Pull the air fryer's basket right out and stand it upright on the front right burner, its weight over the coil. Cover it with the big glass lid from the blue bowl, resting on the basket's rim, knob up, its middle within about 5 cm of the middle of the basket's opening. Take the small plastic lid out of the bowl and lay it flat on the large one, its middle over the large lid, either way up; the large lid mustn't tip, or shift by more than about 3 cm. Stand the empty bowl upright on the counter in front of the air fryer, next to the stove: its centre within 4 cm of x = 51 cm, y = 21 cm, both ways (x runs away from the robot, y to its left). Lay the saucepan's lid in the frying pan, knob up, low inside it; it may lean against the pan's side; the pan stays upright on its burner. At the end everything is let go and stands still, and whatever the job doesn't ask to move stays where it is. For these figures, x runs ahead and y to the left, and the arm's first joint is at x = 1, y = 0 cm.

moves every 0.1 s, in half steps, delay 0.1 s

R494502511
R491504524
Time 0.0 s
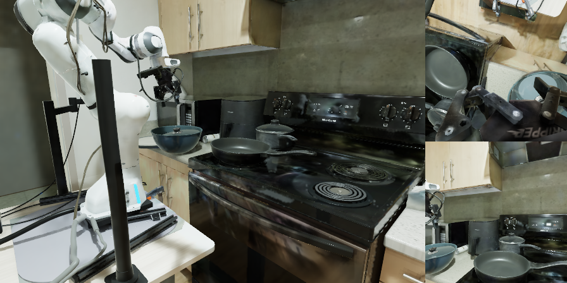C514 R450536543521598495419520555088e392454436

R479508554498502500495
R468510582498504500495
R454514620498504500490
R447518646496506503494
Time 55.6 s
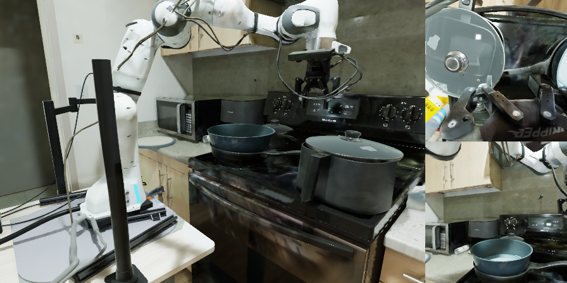C514 R579529469498600492428504569072e460458470

R326492637499500486489
R332490633497500484500
R339486630497500484494
R347484628497500484500
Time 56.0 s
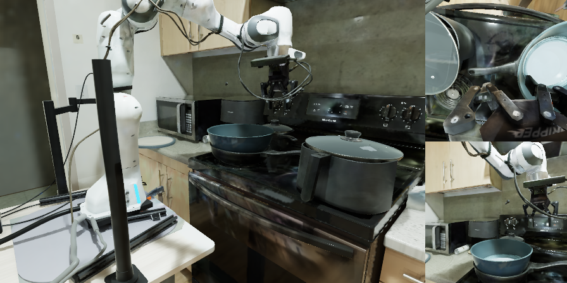C514 R554532492503599489425509565061e438448465

R354482625498502482493
R362480623498502482500
R366480620496502482493
R368478622496502482500
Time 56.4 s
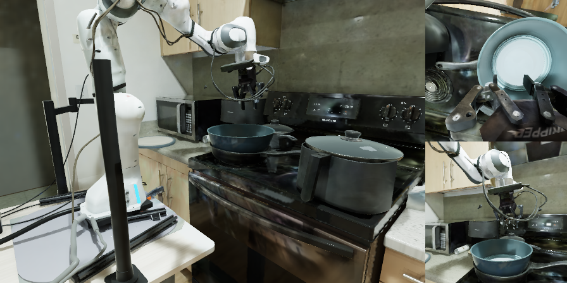C514 R530534514510599487422515560053e424446460

R376484620496504482494
R382488619498504482500
R404502600499506484495
R424514583499506486500
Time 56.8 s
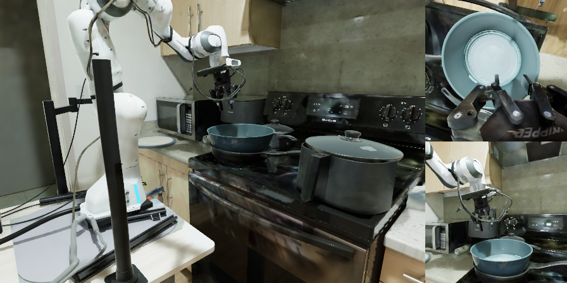C514 R509538533516597484420522556047e418446459

R448528564502508489500
R464538554502510491500
R484532540503512493500
R497526535503512493500
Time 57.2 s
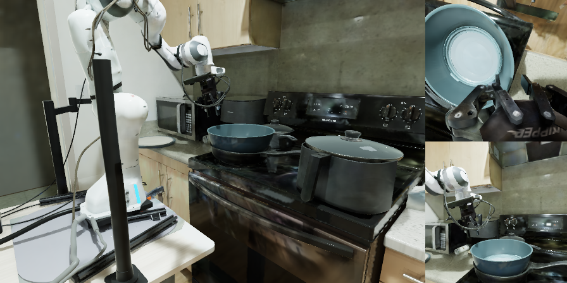C514 R498547541519597484420525554045e417446460

R510506527503512495500
R517488521503512495500
R520476518503512495500
R520470516503512495500
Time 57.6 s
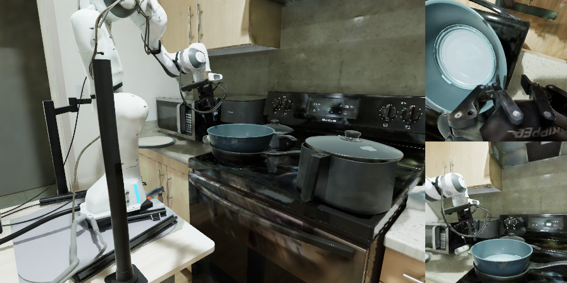C514 R497551542519597484420525554045e418446462

R520468516503512495500
R520468516503512495500
R520472516503512495500
R515478511502508498500
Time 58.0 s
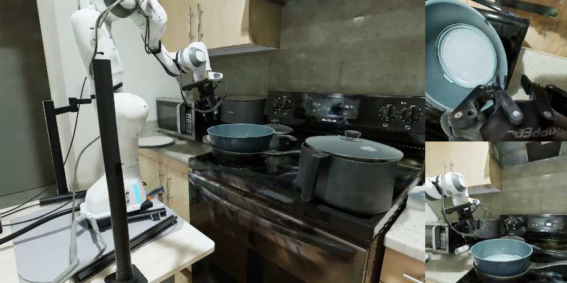C514 R499549544521597485422526557045e418446462

R509490502
R504498499
hold
R498504498
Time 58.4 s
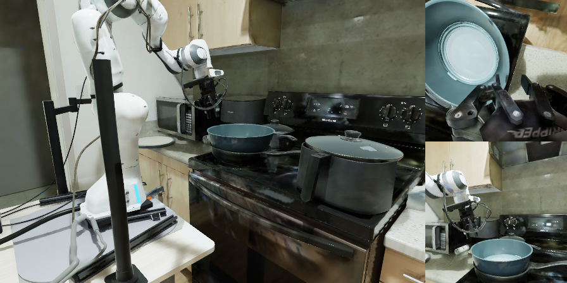C514 R500547545521597485424526559045e418446462

hold
hold
hold
hold
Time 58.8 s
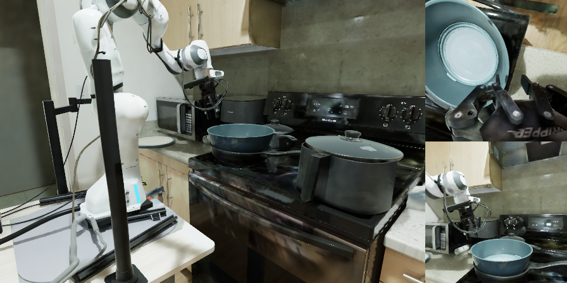C514 R500548545520597484423526559045e419446463

hold
R503512495
R505526493
R510556490
R514584487
R514592489
R514586489
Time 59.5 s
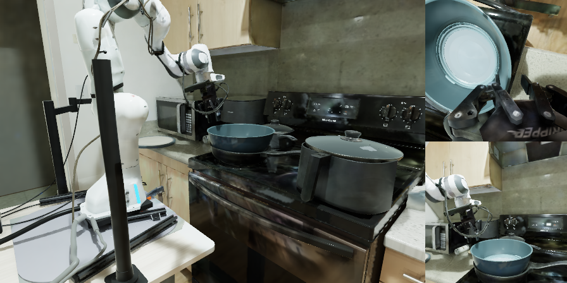C514 R501555543520596483423526559045e421446465

R512568491
R513554493
R509534494
R507520496
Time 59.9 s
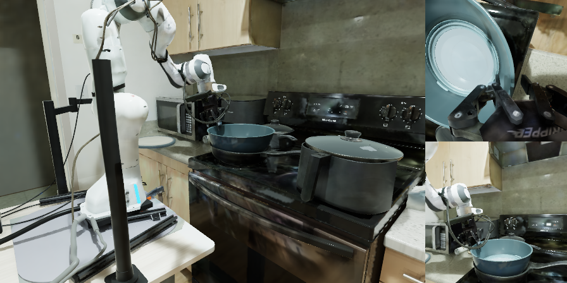C514 R502564542520596482423526558045e425446468

R504512497
R504508497
R504508497504500497460
R504508497504500497460
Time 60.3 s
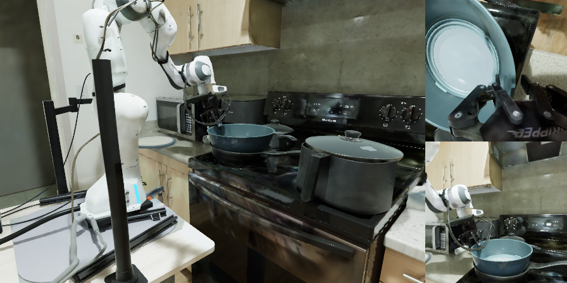C514 R503565542520596483423526558044e425446469

R502506498504500497460
R500504498502500500473
R498500498502500500487
R498498498500500500495
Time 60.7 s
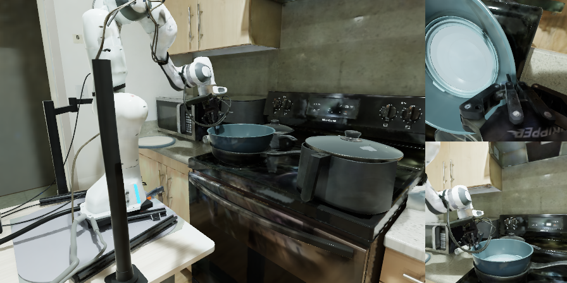C514 R503566542520597484423526559006e425446469

R498498498500500500495
R498498498500500500495
hold
hold
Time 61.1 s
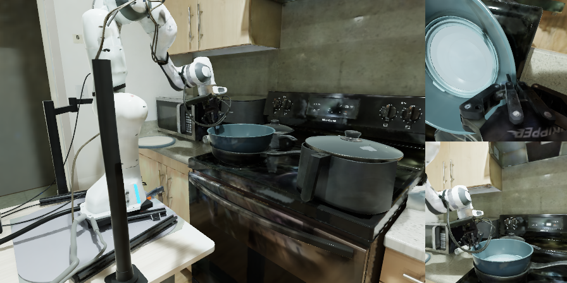C514 R503566542521597484423526559006e425446468

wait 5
R498484498
R498470498
R498450498
R498432498
R494402501
R493380506
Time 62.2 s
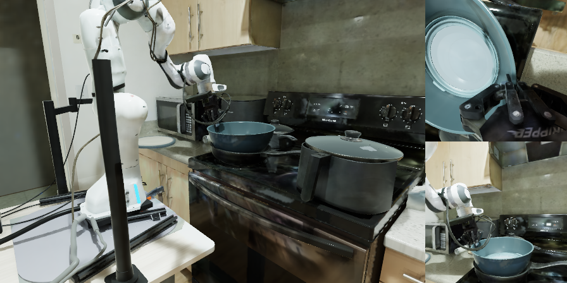C514 R503561541522596484425527560006e422446466

R490354510
R486338513501496504495
R470346525504494507495
R457360538504494509495
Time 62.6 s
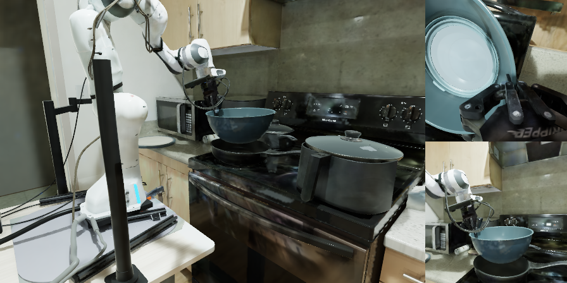C514 R502541540522596484426527561006e416446460

R427394562507494515495
R403420584510494518495
R381448603511494522495
R369464613513494522495
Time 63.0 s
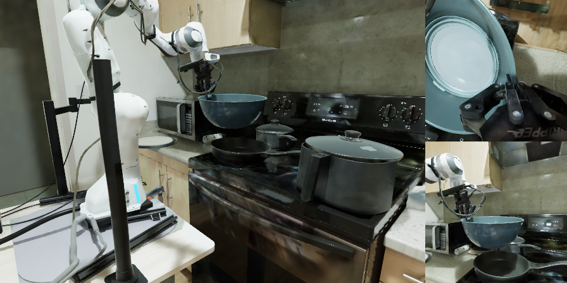C514 R489528549516598489423520561006e412446457

R361472617513498524495
R360474621513498524495
R360476621514500526495
R363476625514498526495
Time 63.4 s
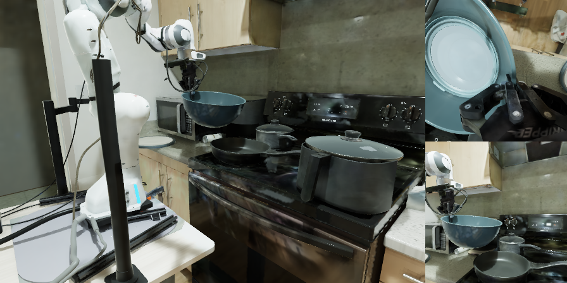C514 R467526565508600498421507561006e412446458

R364478629514498528495
R362480633514498528495
R364482639514500528495
R364484643516500527495
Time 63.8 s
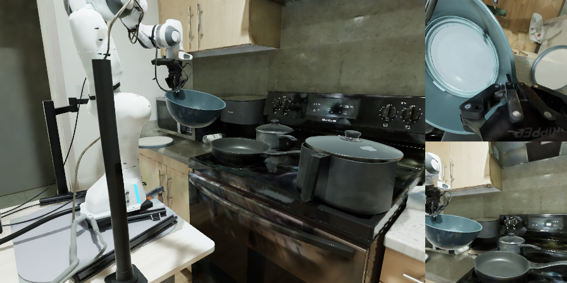C514 R446524580497600505421495561006e413446462

R363488647518498529495
R364490649519498531495
R364492649519498533495
R364494649519500533495
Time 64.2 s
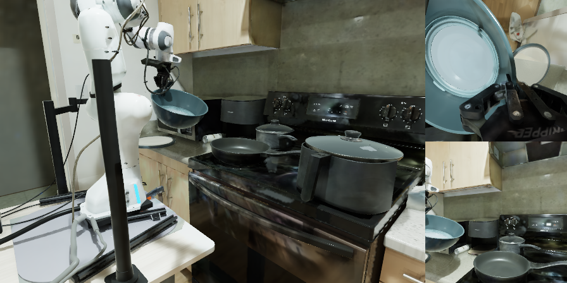C514 R425524597485598514422480559006e416446469

R364496651519500533495
R363498654520500535495
R363498654520498535495
R363498655520498535495
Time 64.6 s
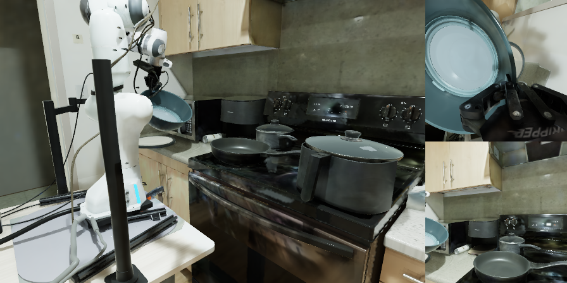C514 R406526615473593524425464556006e419448480

R368498661520500537495
R373496664518500537495
R386496659518500535495
R398496656518500535495
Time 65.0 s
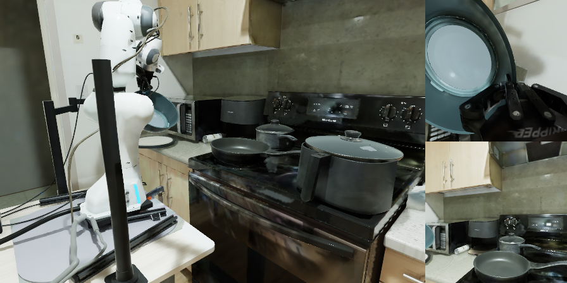C514 R387527634462586533430450551006e422453494

R412496653517500533495
R419494650515500534495
R423494651515500534495
R428494654517500533495
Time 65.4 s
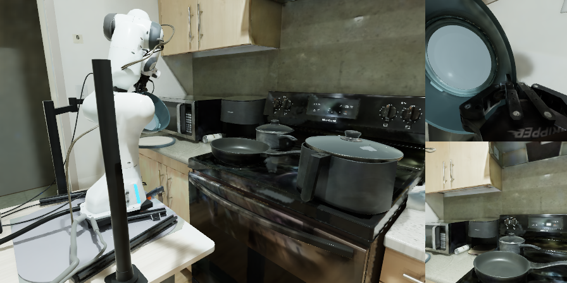C514 R376528651452578539437438546006e424462509

R430494656517500533495
R434496655519500533495
R447498636519500533495
R459498615521500532495
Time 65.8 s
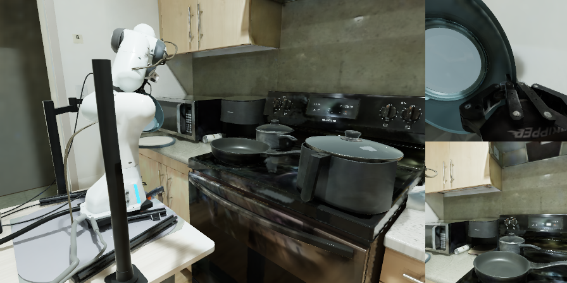C514 R367527668443569545445428542006e424473521

R475496587523498532495
R487494564523498532495
R498490541523498534495
R508488527523498534495
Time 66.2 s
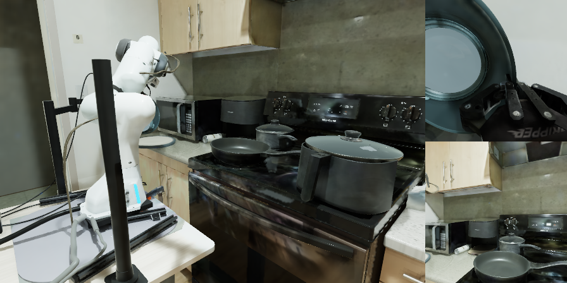C514 R363527677435556551455417534006e426482528

R517490513523500534495
R525496503523500532495
R531502493521500532495
R536504486521500530495
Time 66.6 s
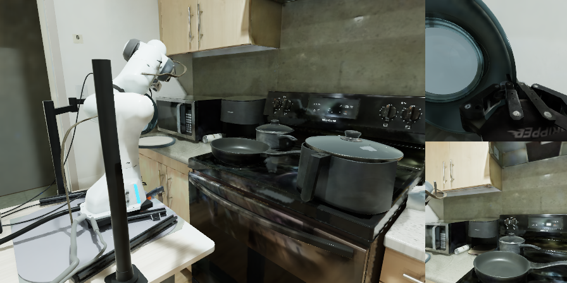C514 R365525677427540556467408524006e434484528

R541504483519502531495
R545502482518502529495
R545500480519502531495
R547498482521502530495
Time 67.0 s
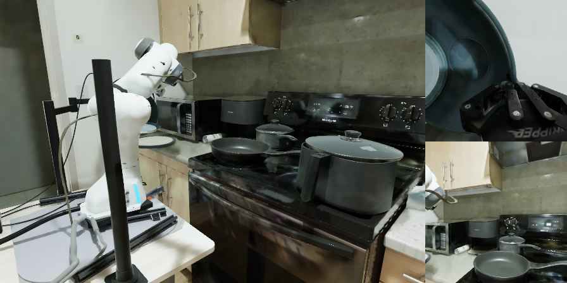C514 R371525672423527558478404515006e446486525

R544498485518504529495
R543498489516504529495
R532498497511504522495
R522496506508504517495
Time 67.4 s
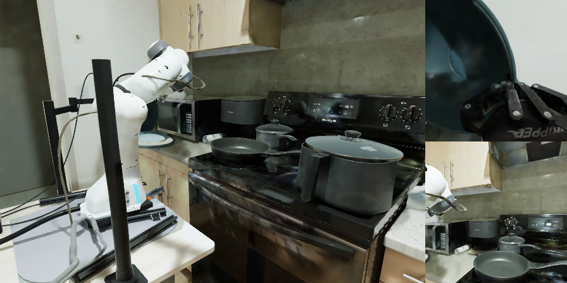C514 R375525668421515559487401507006e456490523

R515496511505504513495
R509494512502504512495
R509496512502504510495
R511498512502504510495
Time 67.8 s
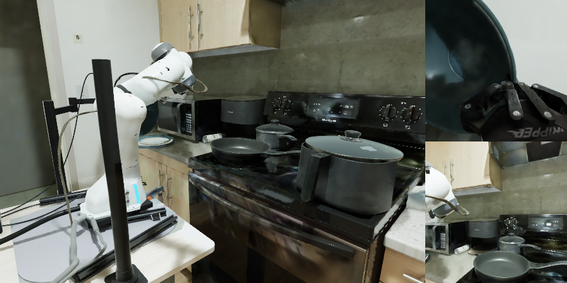C514 R376525668420513559489401507006e458492523

R513500512502504508495
R511500512504504507495
R508498511503502505495
R506496509
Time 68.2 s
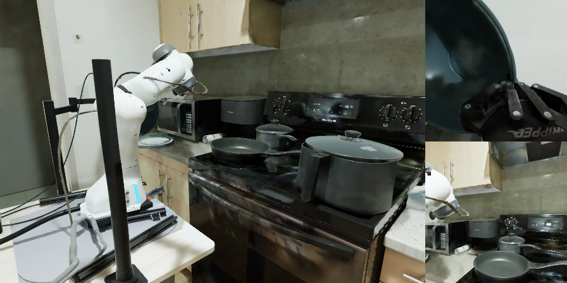C514 R377525669421510561492400506006e459493523

R501496506
R498496502
R494496499
R493498497
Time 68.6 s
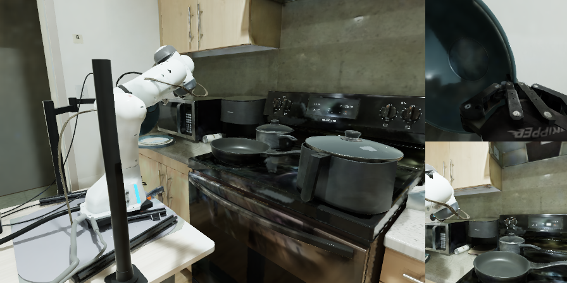C514 R378525670421508561494400505006e460494524

R493500497
R496502499
hold
hold
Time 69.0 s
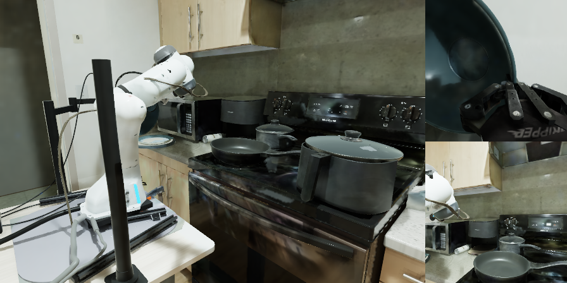C514 R377525670421508561494400505006e459494524

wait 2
R500488500497500496495
R496474501494500493495
R491452498489500488495
R489434494484500483495
R486434474475500470495
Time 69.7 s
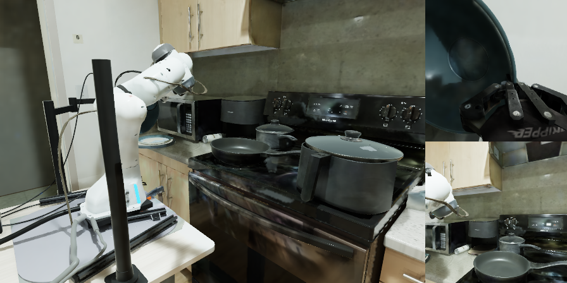C514 R376520670421511561491401507006e455489523

R486444454469500461495
R500466422461502451495
R515490397455504442495
R550522367450506437495
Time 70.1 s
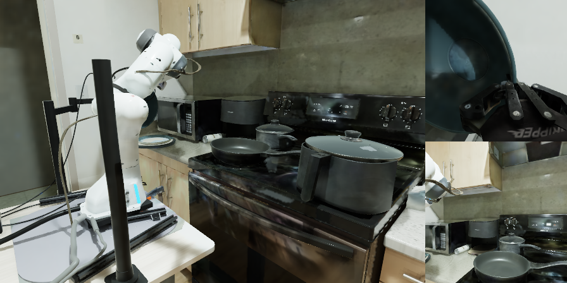C514 R372510664423533555473406519006e444473515

R581542350449508433495
R614560343450510435495
R633568343452510435495
R649572352452512438495
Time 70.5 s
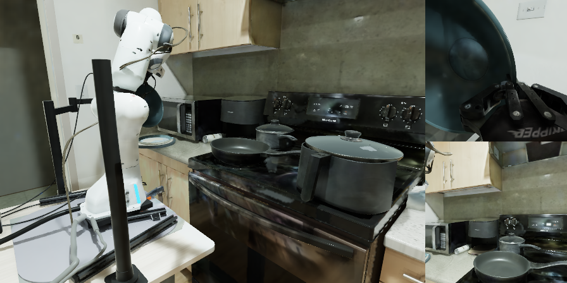C514 R381513644438565543446424537006e433457499

R655572363455512440495
R662570378457512444495
R667568389460510445495
R672566403463510449495
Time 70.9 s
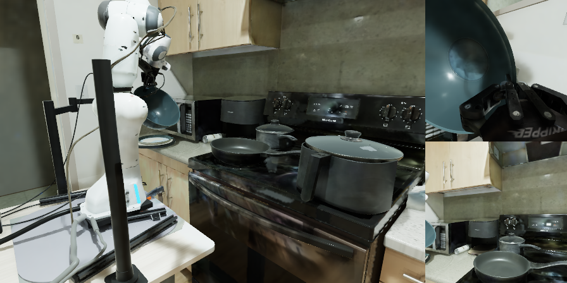C514 R402522626461588528428452551006e427451489

R673566410463508451495
R666574422465508452495
R655582429465508452495
R633592443466508456495
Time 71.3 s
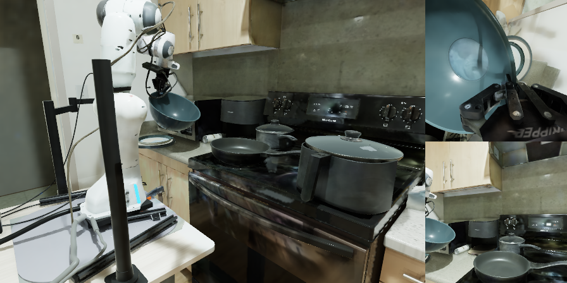C514 R426531614484598512420480557006e428451488

R613602456469506460495
R596618470469506461495
R585630478469504461495
R570636485472504465495
